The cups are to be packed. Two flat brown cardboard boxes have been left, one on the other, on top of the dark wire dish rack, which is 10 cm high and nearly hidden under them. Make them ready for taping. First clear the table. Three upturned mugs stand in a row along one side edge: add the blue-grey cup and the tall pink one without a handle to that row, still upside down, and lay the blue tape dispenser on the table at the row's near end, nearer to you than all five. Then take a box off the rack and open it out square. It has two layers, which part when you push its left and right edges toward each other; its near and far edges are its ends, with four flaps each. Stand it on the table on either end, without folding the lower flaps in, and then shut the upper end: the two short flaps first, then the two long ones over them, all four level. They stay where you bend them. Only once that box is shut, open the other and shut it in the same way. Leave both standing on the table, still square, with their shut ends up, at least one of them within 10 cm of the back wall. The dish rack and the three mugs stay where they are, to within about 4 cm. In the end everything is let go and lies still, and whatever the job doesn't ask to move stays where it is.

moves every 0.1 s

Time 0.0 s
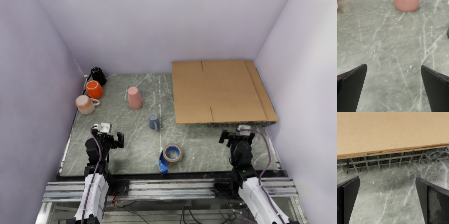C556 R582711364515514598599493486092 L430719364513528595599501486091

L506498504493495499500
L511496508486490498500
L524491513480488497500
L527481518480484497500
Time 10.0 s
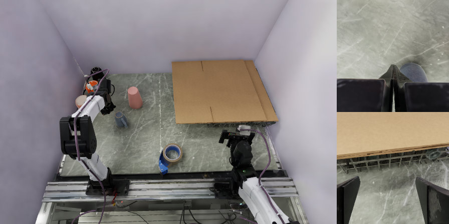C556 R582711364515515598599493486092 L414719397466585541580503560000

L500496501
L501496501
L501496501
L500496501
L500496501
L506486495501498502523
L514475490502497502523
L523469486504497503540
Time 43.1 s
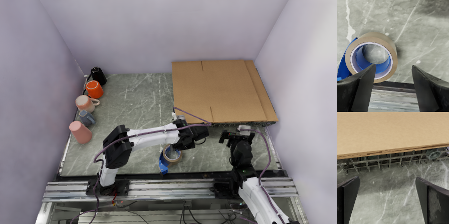C556 R582711364515515598599493486092 L515718345496591541599498515062

L495503502503499504500
L496503501502500503500
L497501501
L498501500
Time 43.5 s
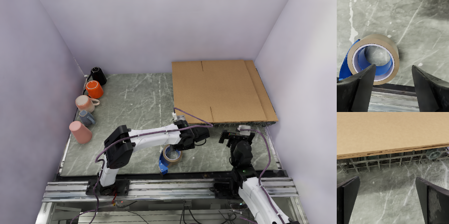C556 R582711364515515598599493486092 L514718346492590544599501515062

L498501500
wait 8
L503512502500500499500
L505521504501500497500
L505524504
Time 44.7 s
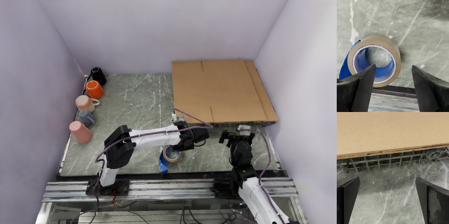C556 R582711364515515598599493486092 L514721345492590544599502515062

L506524504
L507520505
L505517504
L504516504500500498500
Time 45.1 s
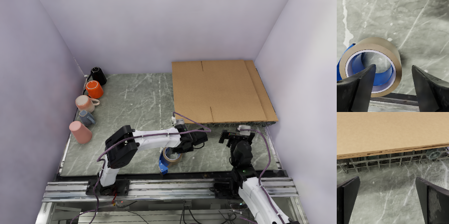C556 R582711364515515598599493486092 L514727346492589544599501515062

L504514504
L504510504
L501510502500500500500
L499510501
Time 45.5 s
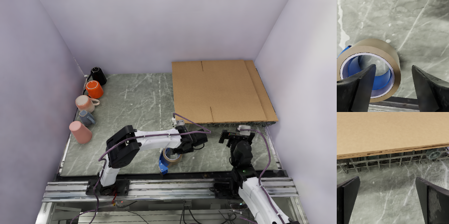C556 R582711364515515598599493486092 L515729346493589544599501515062

L497511500499500501500
L497511501
L499508502
L501505502
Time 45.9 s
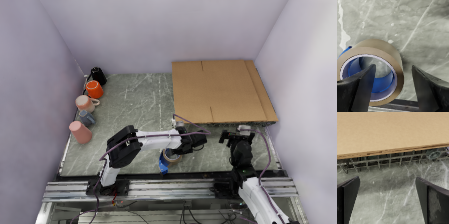C556 R582711364515515598599493486092 L514731345491590544599502515062

L501504502
L501504501
L500504501
L500503501
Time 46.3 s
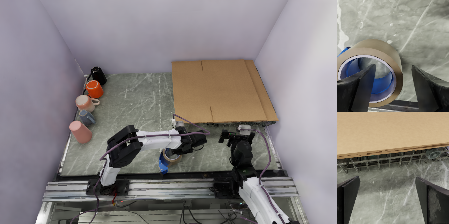C556 R582711364515515598599493486092 L514732345492590544599502515062

L500501501500500500460
L500500501500500500460
L500499500500500500460
L500500500500500501476
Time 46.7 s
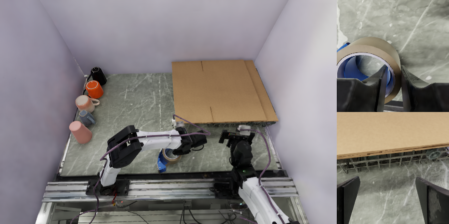C556 R582711364515515598599493486092 L514732346492590544599501515022

L499500500500500501479
L499499500500500501479
L499499500500500501479
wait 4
L496481499499501502490
L492463497498501504490
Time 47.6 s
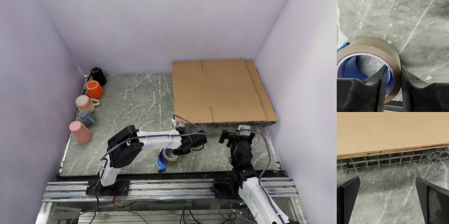C556 R582711364515515598599493486092 L514732345491590543599503515022

L486450499498503502490
L483441501498506499490
L469451502498508497490
L458458502498509495490
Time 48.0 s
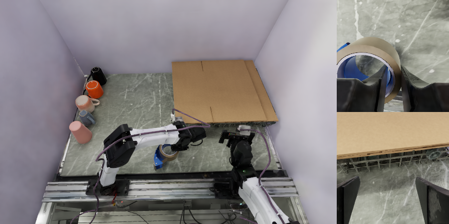C556 R582711364515515598599493486092 L509722347490590541599505512022

L454468501498510494490
L452479499497510496490
L458485500497510495490
L461488500498511495490
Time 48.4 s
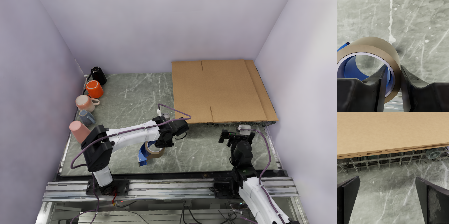C556 R582711364515515598599493486092 L493718347491592538599507508022

L473488499499509494490
L473487499500510494490
L472488500500510493490
L463491499500510494490
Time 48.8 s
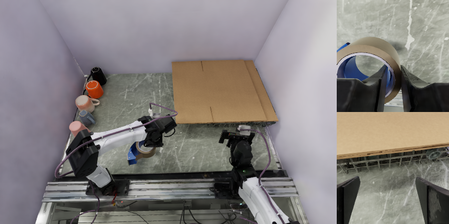C556 R582711364515515598599493486092 L480717347494593535600506501022

L470490500500508494490
L471490500501509494490
L472492499501510494490
L464495498500511495490
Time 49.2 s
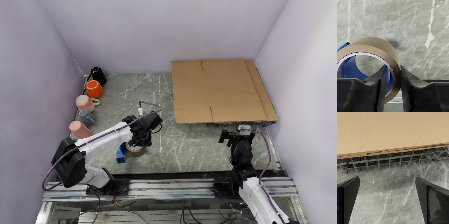C556 R582711364515515598599493486092 L468717347497594533600504497022

L472494499501509495490
L473493499502511495490
L471496498502512495490
L464498496502512495490
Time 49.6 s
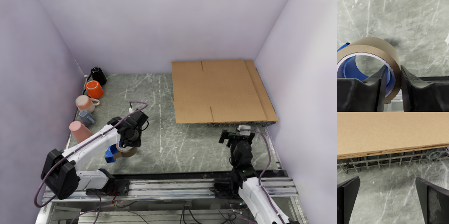C556 R582711364515515598599493486092 L456716346500595532600503492022

L473496499503510495490
L475495499504512495490
L473497499504513495490
L465500497504513495490
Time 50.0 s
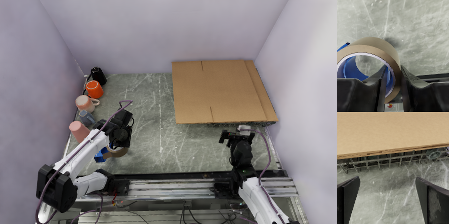C556 R582711364515515598599493486092 L445716346503595532599500488022

L474498499504511496490
L477497499506513497490
L476498500506515497490
L467500500507513497490
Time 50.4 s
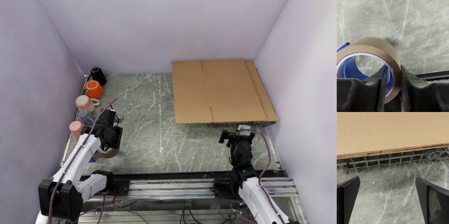C556 R582711364515515598599493486092 L434717344506595532599499484022

L474498502507511498490
L477498502509513498490
L476499503510514498490
L467499504511512498490
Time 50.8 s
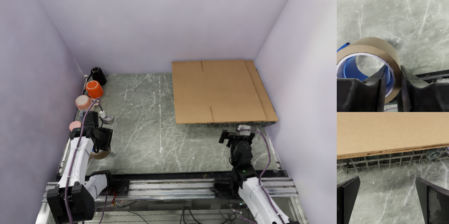C556 R582711364515515598599493486092 L422717343507594534598499482022

L473498505510511500490
L475498506511512500490
L474498507511511500490
L465499507511508499490
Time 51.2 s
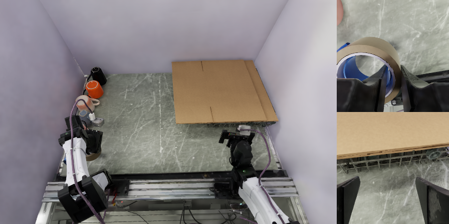C556 R582711364515515598599493486092 L413718341508593536598500480022

L469499507510507501490
L477506510510506501490
L482509514511505502490
L484512516512503502490
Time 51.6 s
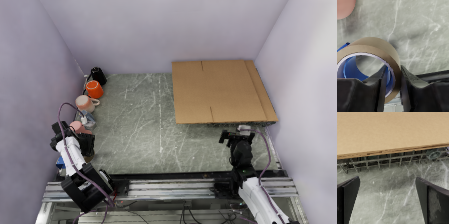C556 R582711364515515598599493486092 L403722338508593536598498482022

L489516515511502502490
L494514515510503502490
L497511517511503502490
L497508517511503502490
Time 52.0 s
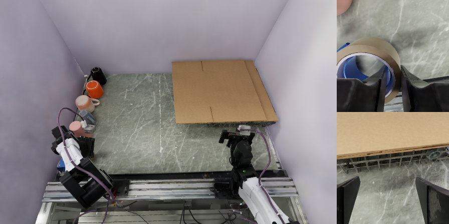C556 R582711364515515598599493486092 L402728337509593535598497483022

L497506517510503502490
L497502517510503502490
L497502517510502502490
L497503517510502502490
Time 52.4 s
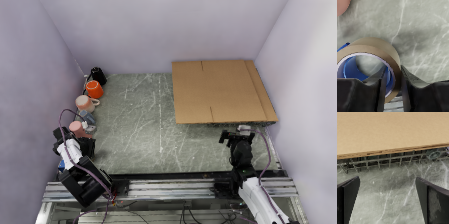C556 R582711364515515598599493486092 L402731337509593536598498482022

L498505516510502502490
L498503516510502502490
L498501516509502502490
L499500514509502501490
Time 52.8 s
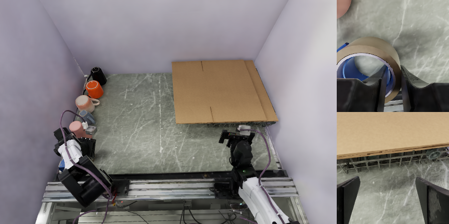C556 R582711364515515598599493486092 L402732338508593537598499482022

L499499513508502501490
L499499513508502501490
L499499513508502501490
L499499512508502501490
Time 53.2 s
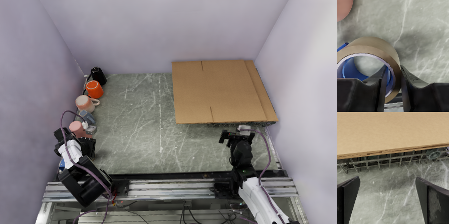C556 R582711364515515598599493486092 L402732339508592539598499482022

L499498510506502501490
L500498507505501501490
L500498505503501501490
L499498503
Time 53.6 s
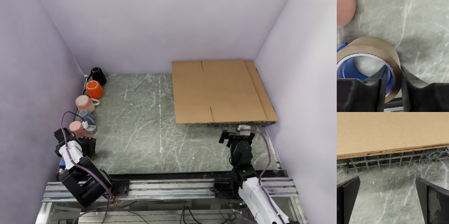C556 R582711364515515598599493486092 L402732340508590542598500481022

L499498502
L499498502
L499498502
L499498501
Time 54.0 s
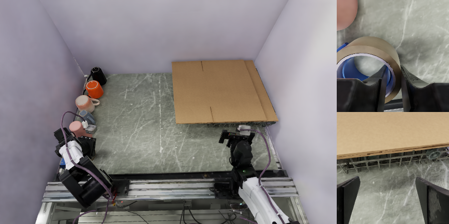C556 R582711364515515598599493486092 L401732341508590544598501481022

hold
hold
hold
hold
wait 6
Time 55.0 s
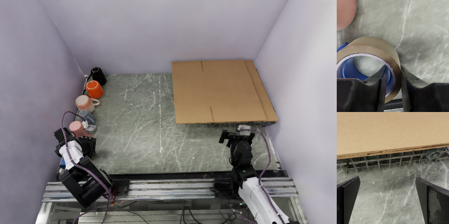C556 R582711364515515598599493486092 L402732341508590543598500481022

L498499500
L498499500
L497498501
R493500500497495500495 L498499501500500500537
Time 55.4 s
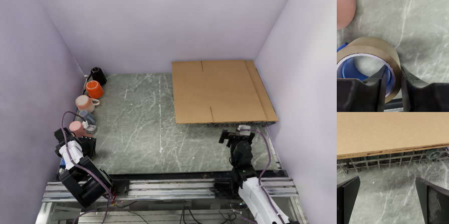C556 R582711364515515598599493486091 L402732341508590543598500481022

R485500499495491501495 L498499501500500500537
R481497499494489501492 L501484499500500499534
R480489501496489501495 L507473494498500496500
R481482503498489501500 L511467491497501495500
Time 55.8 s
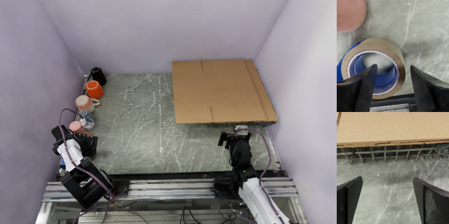C556 R578714363507522597600492494083 L400725343506589546598504481057

R480475504501489502495 L517469501501505495500
R480474504501489502495 L525476509504510495500
R482476504502490502500 L527486511505512495500
R480475503502489502495 L531489519509515495500
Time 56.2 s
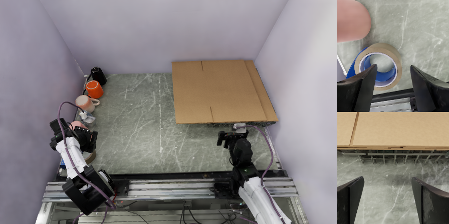C556 R574712363499523597600494503078 L403716346508586550596507473057

R478475502501488502495 L532492526513517495500
R476474501502486502492 L536493533515521496500
R475472500503486502495 L535494538518522497500
R475474499503485502492 L535496539519523497500
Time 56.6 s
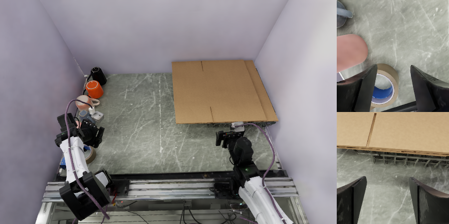C556 R569710362488524596599496514070 L411712356518579559589513456057

R474475498502485502495 L535498538519523497500
R474474497503485502492 L537501537519523497500
R474474497503485502495 L538503536518524498500
R475475496504485501492 L538504536518524498500
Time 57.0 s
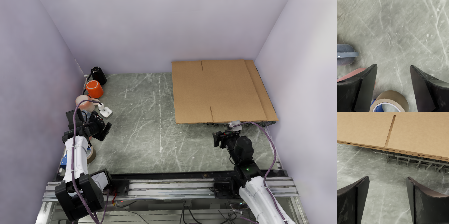C556 R563708361475525594597498526061 L420709367530567567577524441057

R476475495504485501495 L538505536518524498500
R475474495505485501492 L538504535518524498500
R475474494505484502494 L539503534519525499500
R475474494505484502491 L540502533520525499500
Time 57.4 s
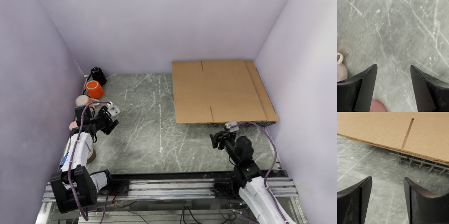C556 R557706359464524590593499538052 L430708378545556570562536431057

R476474493505484502495 L541503531520525499500
R476474492506485502492 L541503530520525499500
R476474492506485502495 L542502529520525499500
R476474491506484502492 L542501528521525500500
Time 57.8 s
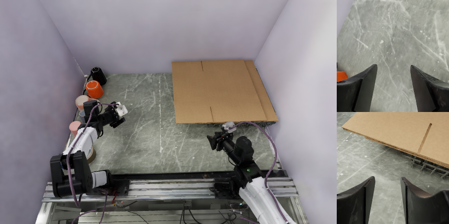C556 R551705356452523585587501549043 L440708389559545567546550426057

R477475491506485502495 L543499526521525500500
R477474490506485502492 L543496526522525500500
R477474490507485502495 L543493526524524499500
R477473489507484503492 L542490527525524499500
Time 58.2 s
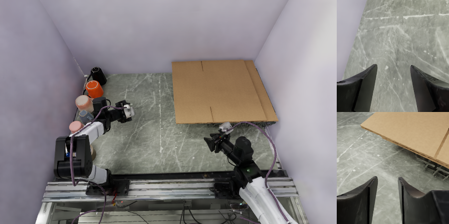C556 R547704354443522579581502558035 L450709396571537560531561427057

R478474489507485503495 L542490527525524499500
R478473489508484503492 L542490526525524499500
R478473488508484503495 L542492524524523498500
R478473488509484503492 L542495521524523498500
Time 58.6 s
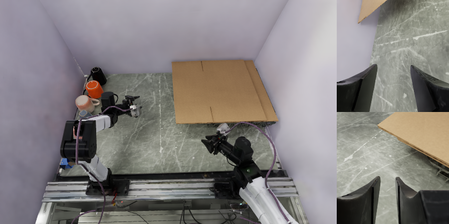C556 R541704350432520570572503569026 L463707407583524550515577438057

R478473487509485503495 L542497519523523498500
R478473487509485504492 L542498519523523498500
R479474486508485504495 L541499518523522498500
R481476486508485504492 L540502517522522497500
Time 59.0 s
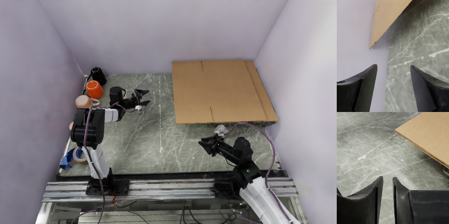C556 R536701346423517562563503578017 L475706416592514537504589455057

R481478486508486503495 L539506515521521497500
R481480485507486503492 L539508514520520497500
R482481484507486503495 L539509514519520497500
R487483489506489503500 L527508506513515498500
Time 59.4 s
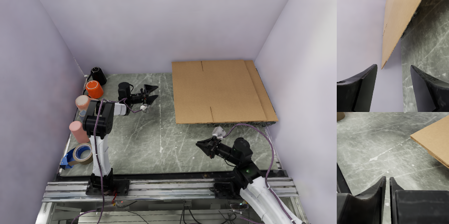C556 R532699342416513553554502584008 L486706424597506522500597474057

R488485490506490503500 L524509504512514498500
R489486490506491502500 L520511502510512498500
R489488489505491502500 L522512505510512498500
R491491491504492501500 L517516501506510499500
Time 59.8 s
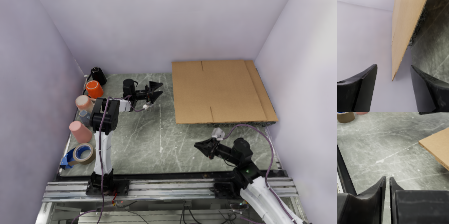C556 R530698339412511547548501588008 L493705428599502513500599487057

R492491493504493501491 L515517498505509499500
R493492493504494501491 L512515498504508499500
R493493493503494501500 L512514500504508499500
R493493493503494501500 L511516499503507500500
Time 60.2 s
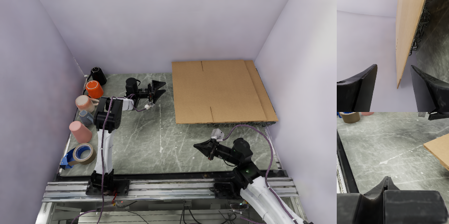C556 R528697338411509544544501590000 L496705430600500508500600495057

R494494494503494501500 L511517497502507500500
R494494494503495501500 L510517497502506500500
R494495494502495501500 L510519498501506500500
R494496494502495501500 L508519498500505500500
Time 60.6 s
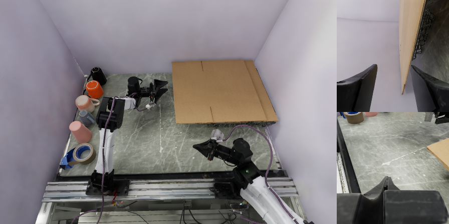C556 R527696336409508541541500591000 L499705431600499503501600501057

R495496496502496500500 L506519497499504501500
R496496497502497500500 L503518495497503501500
R497496497502497500500 L502517495497503501500
R497495498 L502519495495503501500
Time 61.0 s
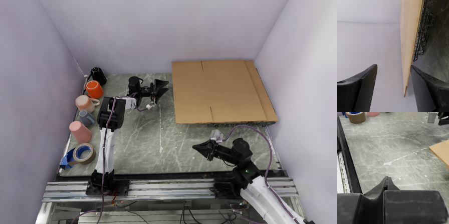C556 R527696336409508540540500592000 L500705431600499502501600504057

R498495498 L502519495495502501500
R498496499 L501518496495502501500
R499496499 L501514497496501501500
R499496499 L500508497497501501500
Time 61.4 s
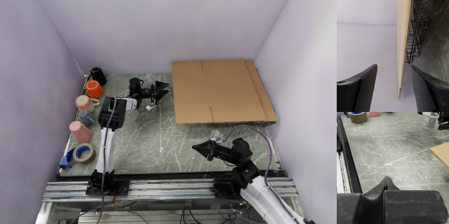C556 R527696335408508538538499592000 L500709430600499500501600501057

R499497500 L500504498
R500497500 L500503498
R500497501 L500502499
R500497501
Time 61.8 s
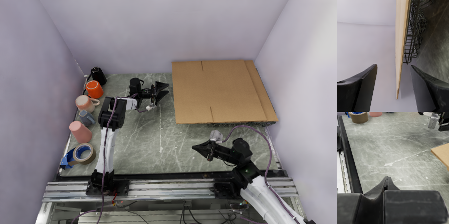C556 R526696335408508538538498593000 L500710430600500500500600500057

R500497501
R500497501
R500497501
R500497501
R500497501
